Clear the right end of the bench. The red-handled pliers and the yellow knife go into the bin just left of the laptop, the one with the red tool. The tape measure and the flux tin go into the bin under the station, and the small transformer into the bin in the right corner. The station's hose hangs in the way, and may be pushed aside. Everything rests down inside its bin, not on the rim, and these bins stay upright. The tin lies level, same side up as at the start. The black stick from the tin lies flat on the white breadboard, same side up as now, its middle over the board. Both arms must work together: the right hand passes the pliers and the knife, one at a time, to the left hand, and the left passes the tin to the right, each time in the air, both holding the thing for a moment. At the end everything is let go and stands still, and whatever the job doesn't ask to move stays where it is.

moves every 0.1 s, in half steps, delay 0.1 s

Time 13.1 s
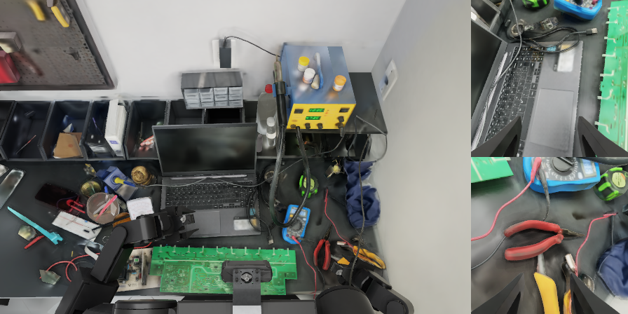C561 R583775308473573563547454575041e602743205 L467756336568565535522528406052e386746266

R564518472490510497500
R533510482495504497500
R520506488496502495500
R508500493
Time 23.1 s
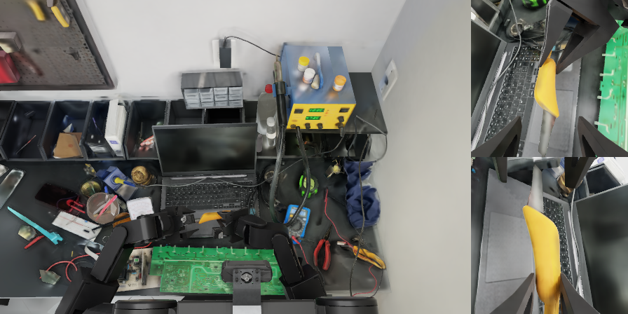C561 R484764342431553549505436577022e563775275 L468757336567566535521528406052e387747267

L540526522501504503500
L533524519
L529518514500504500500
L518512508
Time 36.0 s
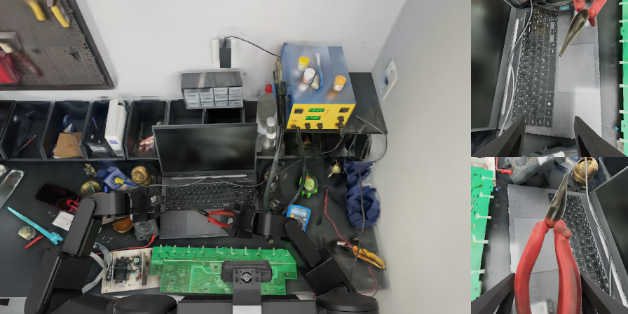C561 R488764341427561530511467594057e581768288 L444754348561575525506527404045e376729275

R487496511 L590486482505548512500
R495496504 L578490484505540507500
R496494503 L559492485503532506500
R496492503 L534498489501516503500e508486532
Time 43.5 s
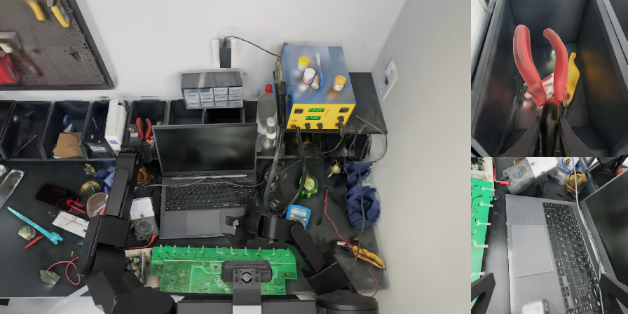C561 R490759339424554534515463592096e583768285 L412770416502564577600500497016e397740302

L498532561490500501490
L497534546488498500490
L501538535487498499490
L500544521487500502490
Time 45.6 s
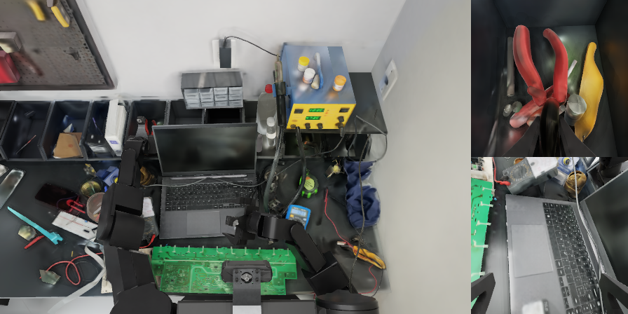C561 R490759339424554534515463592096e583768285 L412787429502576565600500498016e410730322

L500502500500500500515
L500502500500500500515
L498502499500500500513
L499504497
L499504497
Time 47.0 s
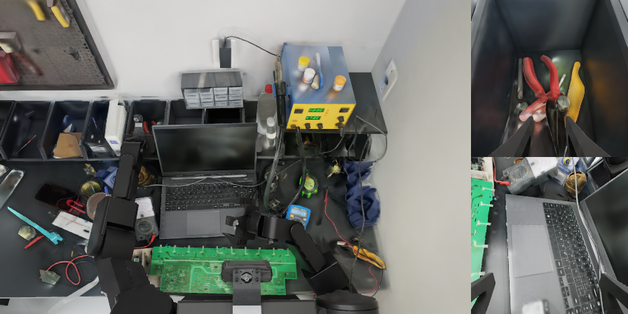C561 R490759339424554534515463592096e583768285 L413773424501566575600501498029e402737311

L499456403513504498500
L492450388509508500500
L491450373504514500500
L489452368503518504496
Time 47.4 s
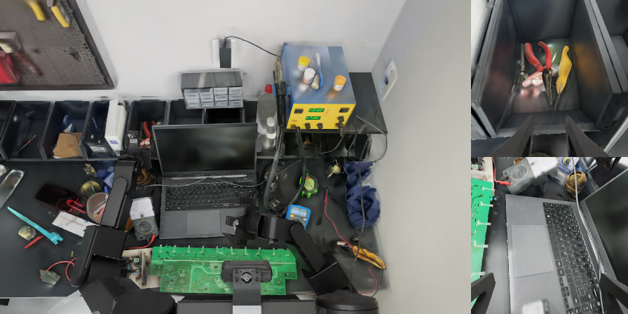C561 R490759339424554534515463592096e583768285 L414766404505562578600499494029e392742291

L489454368502518505500e442482378
L489464372496522507500e444466386
L490474378492526510500
L473482384487528520500
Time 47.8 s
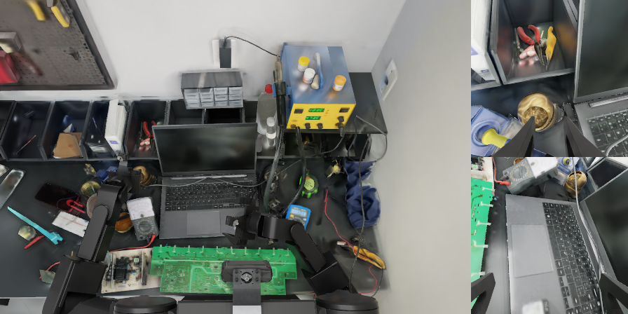C561 R490759339424554534515463592096e583768285 L413759379515563576598501480026e380737270

L471488388482532524500
L469498396479534525500
L468504397476534526500
L454510410475534528500
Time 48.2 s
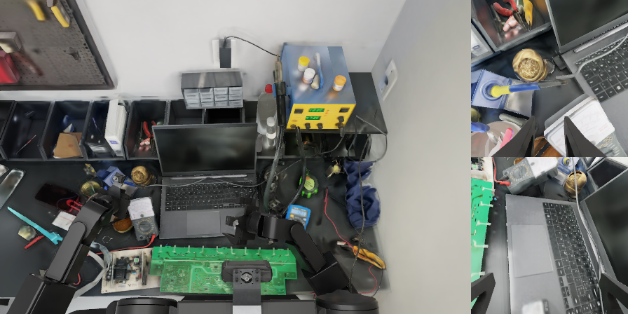C561 R490759339424554534515463592096e583768285 L409758357521575563589511456026e369718256

L449514419475536528500
L428522439475532528500e482404495
L414532452475532528500e490426510
L396538474478528527500
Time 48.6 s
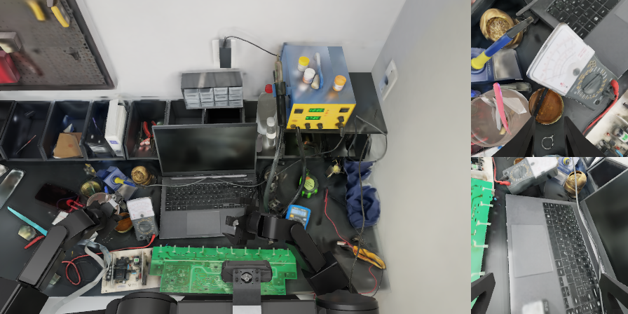C561 R490759339424554534515463592096e583768285 L402761342523587543569517429026e364699252

L384542479475528529500
L387536494479524525500
L393528502486520522500
L423530498488514514500
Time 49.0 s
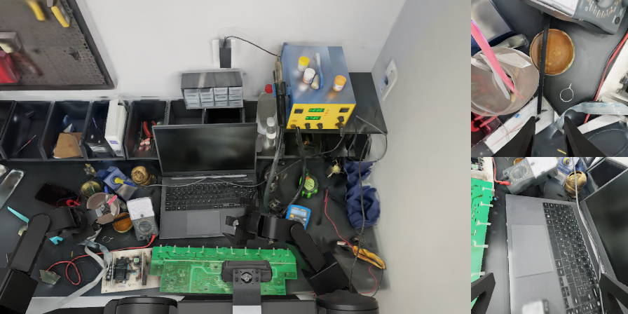C561 R490759339424554534515463592096e583768285 L382769336512597523544516411026e363696257

L447528496489508508500
L469512501495504504500
L488500505
hold
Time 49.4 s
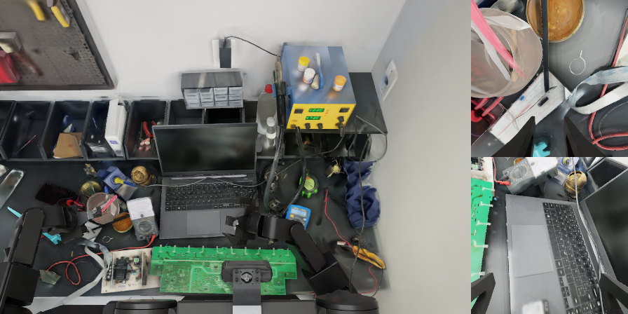C561 R490759339424554534515463592096e583768285 L373774336507598517536513408026e364701260

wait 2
L497512505
L498524508498496499500
L503536511
L506538510
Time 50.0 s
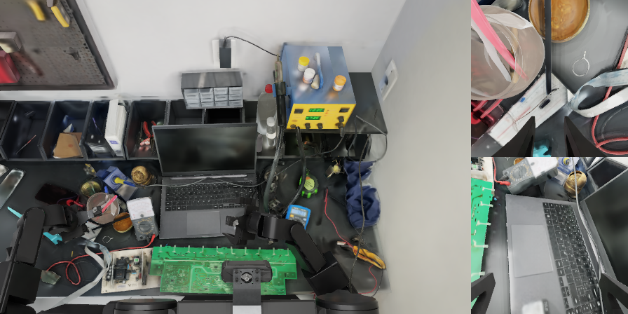C561 R490759339424554534515463592096e583768285 L373776337508598517537513408026e365704261

L502538508
L502538508
L503524504
L502520505
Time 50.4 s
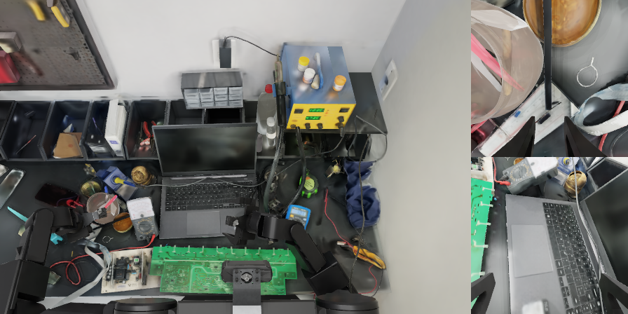C561 R490759339424554534515463592096e583768285 L374784338508598516537512408026e366710263

L498520508e502504508
L502524505e502506508
L500516500
L501512503
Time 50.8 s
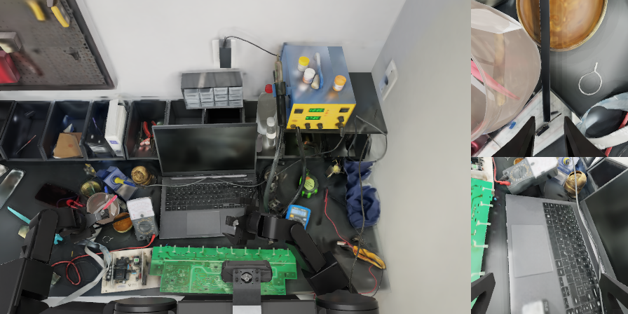C561 R490759339424554534515463592096e583768285 L374788338508598516537511408026e367711264

L500512504
L500516504
L500514504
L500512504
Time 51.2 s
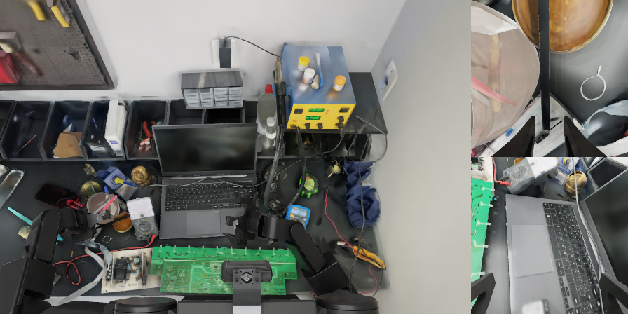C561 R490759339424554534515463592096e583768285 L374790339508598515537511408026e367713265

L500512504
L501508503
hold
hold
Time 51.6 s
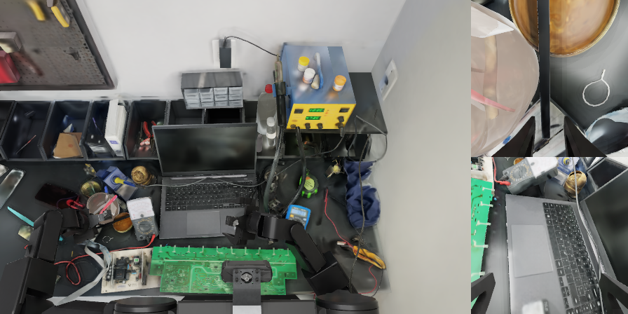C561 R490759339424554534515463592096e583768285 L375792339509598515537511408026e368714265

hold
L497500501500498500474
L497500501500500500473
L499500502500500500488
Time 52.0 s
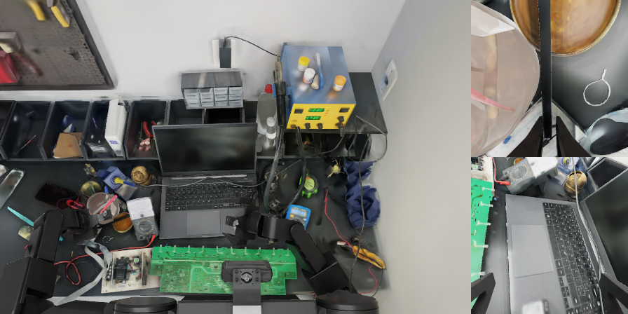C561 R490759339424554534515463592096e583768285 L375792339509598516538511408009e368714265

L500500500502500501494
L503500499501500498494
L500502496498500499494
L494490494
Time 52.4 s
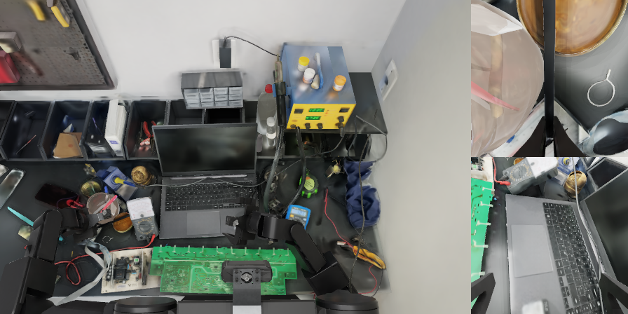C561 R490759339424554534515463592096e583768285 L374792340508598517538512408006e368714266

L487482490
L471472479500502500494
L450464470
L421470465500512509494
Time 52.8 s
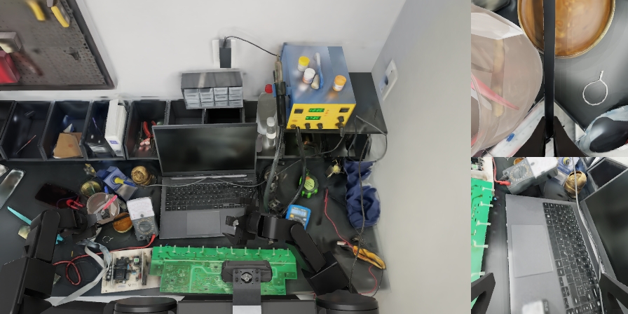C561 R490759339424554534515463592096e583768285 L373789339512598517538512408006e367712265

L417478472499526506494
L451482489500514500494
L444480498503514504494
L429482497501528503494
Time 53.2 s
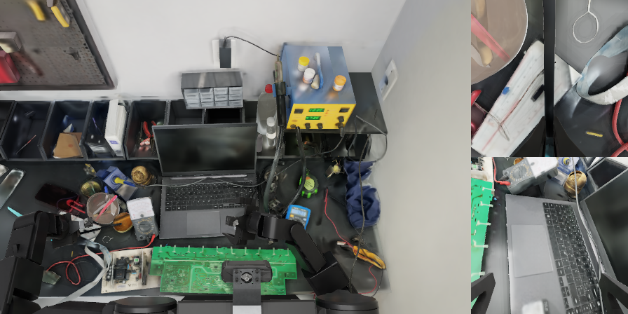C561 R490759339424554534515463592096e583768285 L362788334512598515523512403006e365705265

L435482493500516504494
L432484508502516505494
L431494517501528503494
L449494517501510503494
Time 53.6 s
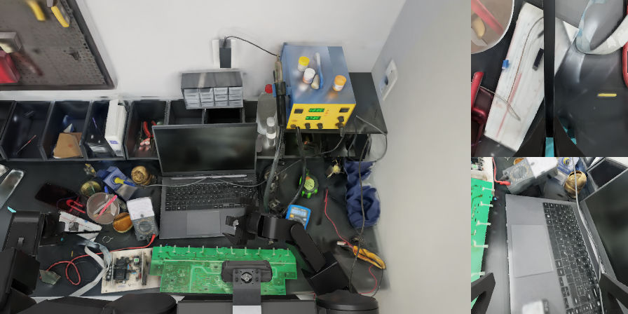C561 R490759339424554534515463592096e583768285 L350786335515598513503513401006e365701270

L471508523499508502494
L481514530499516497494
L475510541503512499494
L477504521502506501494
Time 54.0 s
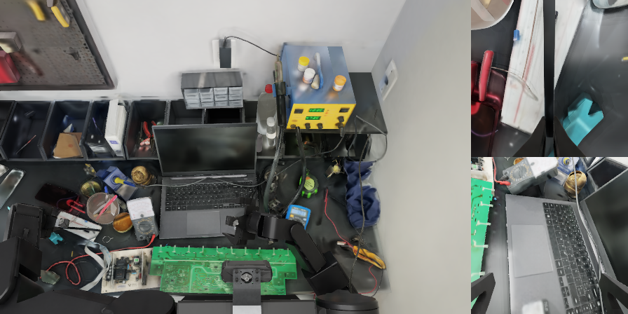C561 R490759339424554534515463592096e583768285 L344787341515598512491514401006e367702277

L477508508499502502494
L480512507499504502494
L491514516500504500494
L493512512
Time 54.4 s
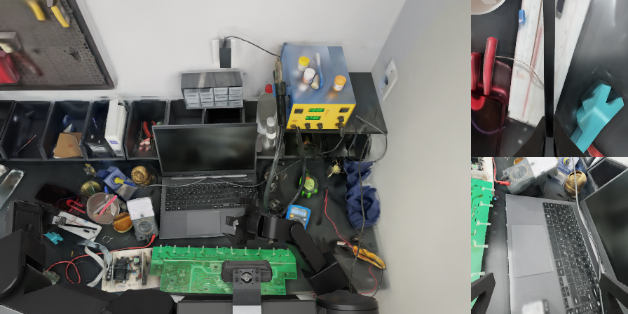C561 R490759339424554534515463592096e583768285 L341789343516598512487514402006e369704282

L494510506
L493510501
L495512497
L498514499
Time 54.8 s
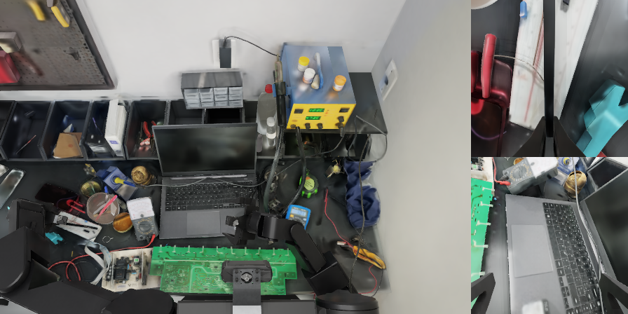C561 R490759339424554534515463592096e583768285 L340791345516598512487514402006e370706285

L499512497
L499508497
L497504496
L497502494
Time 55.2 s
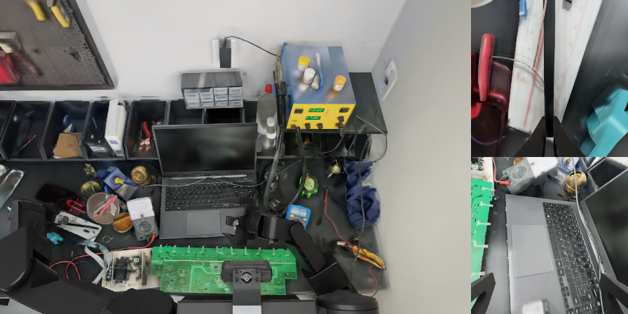C561 R490759339424554534515463592096e583768285 L340792345516598512487514402006e370706286

L497502496
L497502496
L497502496
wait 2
L501500498500500500514
L500500500500500500514
L500498500500500500511
hold
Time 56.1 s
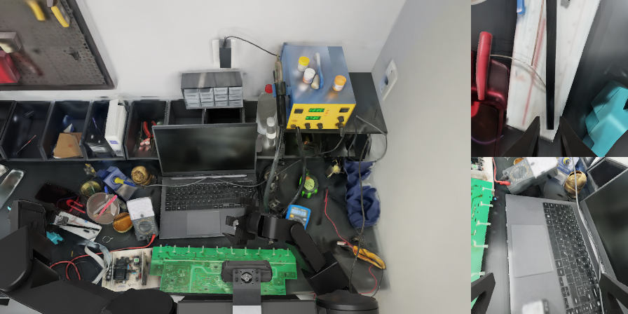C561 R490759339424554534515463592096e583768285 L340792345516598512487514402018e370706286

hold
hold
L498480499
L498460499
L504448497503498499500
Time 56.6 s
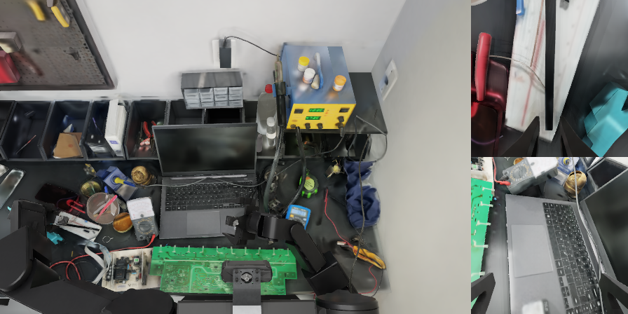C561 R490759339424554534515463592096e583768285 L341792345516598511487513402018e370706285

L504440497505492498500
L523452492507480492500
L539468487507474488500
L545480477504474489500
